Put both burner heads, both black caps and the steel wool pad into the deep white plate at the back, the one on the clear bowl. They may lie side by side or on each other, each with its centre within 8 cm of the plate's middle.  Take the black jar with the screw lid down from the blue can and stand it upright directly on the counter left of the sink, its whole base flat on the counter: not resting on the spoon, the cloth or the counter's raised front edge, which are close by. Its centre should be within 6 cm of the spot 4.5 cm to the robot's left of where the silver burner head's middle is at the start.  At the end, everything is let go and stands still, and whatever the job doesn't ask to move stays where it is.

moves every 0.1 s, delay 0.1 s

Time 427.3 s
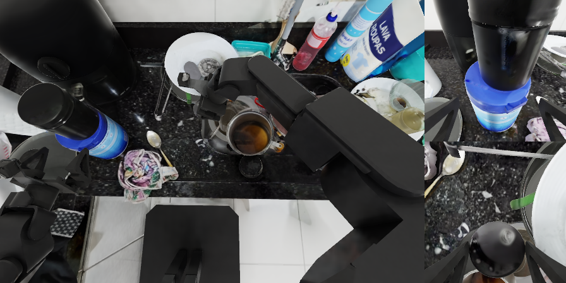C575 R489632313457590503519505598068e556561259 L407612274500534594600499500099e357621179

R498484533502520502490
R495484531501519503490
R491484533501518504490
R489484534502518504490e487507506
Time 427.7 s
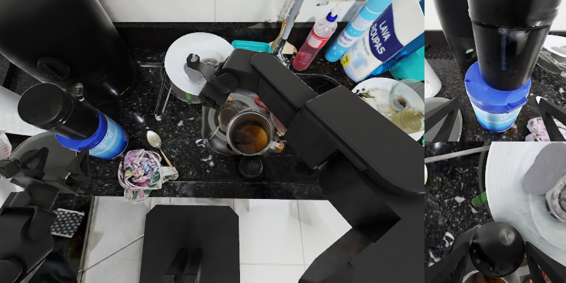C575 R493631323462592514547506588068e555561259 L407612274500534594600499500099e357621179

R490486535502519504490e486509506
R490489533501520505490
R493498529500520504490
R492498528500519505490
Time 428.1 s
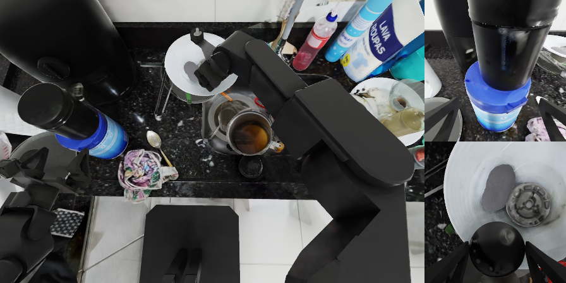C575 R493628338469591527572504569068e548563262 L407612274500534594600499500099e357621179

R492496530500519505490
R492495531500520505490
R492498531500520505490
R492500529501518505490
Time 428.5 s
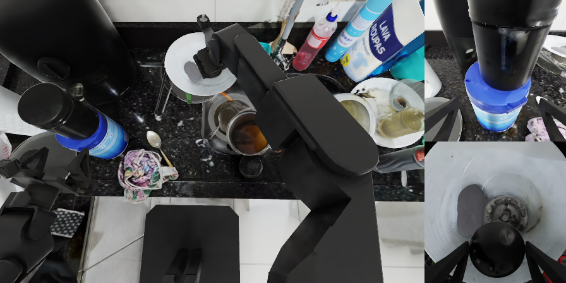C575 R494629348475591533586506550068e541564265 L407612274500534594600499500099e357621179

R493499520501512504490
R494503512501507504490
R495506509501504504490
R494508507500504504490
